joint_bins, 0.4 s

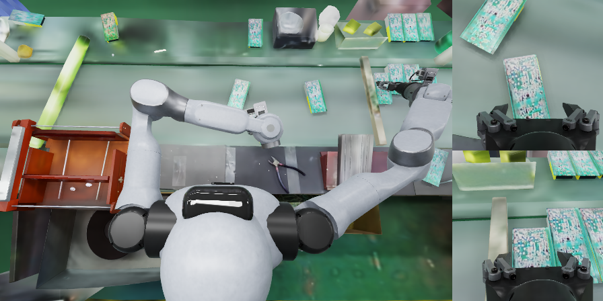R joints -154 -32 78 22 101 -20 -41, 626 -763 39, 67 -9 -74, -7 -100 6, 79. L joints 153 87 -113 -102 -158 -26 -81, 392 -170 56, 37 -14 -92, 19 -96 22, 90. Camera 59 -9 934, 25 0 -97, 1 -100 0

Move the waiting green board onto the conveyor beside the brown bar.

121 125 129 123 131 130 127 220 129 127 129 130 129 130 130 255
